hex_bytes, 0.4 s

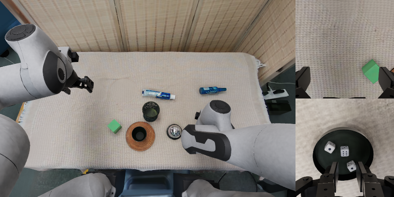R 235 833 92, -2 96 -27, 95 -6 -29, 24. L -296 610 281, 2 100 -1, 100 -2 7, 85. Camera 876, -1 93 37, 100 1 0

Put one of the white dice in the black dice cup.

7BF7FE8137A87ED44DB777FB7FE7FA8017F97FF000
